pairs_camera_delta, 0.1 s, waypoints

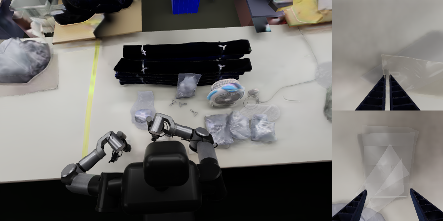R -69 177 1282, 0 37 93, -31 88 -35, 74. L -295 271 1267, 1 37 93, -88 -43 18, 8. Camera 1292, -1 -37 -93

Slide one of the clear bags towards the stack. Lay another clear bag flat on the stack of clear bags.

R: position x=-22 y=-4 z=+17 rotation rx=+0.2 ry=+0.3 rz=+0.0 grip=-2 | L: position x=-1 y=+0 z=+1 rotation rx=-0.2 ry=-0.1 rz=-0.1 grip=-8
